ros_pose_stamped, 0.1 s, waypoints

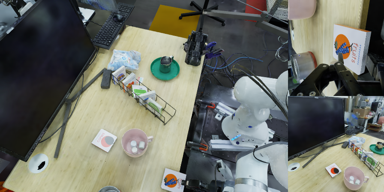R 177 329 38, 82 2 -57, -57 -2 -82, 44. Camera 319 494 972, 17 -49 -85, -95 -32 0
pose: {position: {x: 0.1766, y: 0.3292, z: 0.0377}, orientation: {x: -0.638, y: 0.617, z: -0.322, w: 0.331}}
gripper: {position: 0.0444}

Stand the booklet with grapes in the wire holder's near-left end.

pose: {position: {x: 0.1770, y: 0.3274, z: 0.0389}, orientation: {x: -0.637, y: 0.618, z: -0.323, w: 0.328}}
gripper: {position: 0.0437}
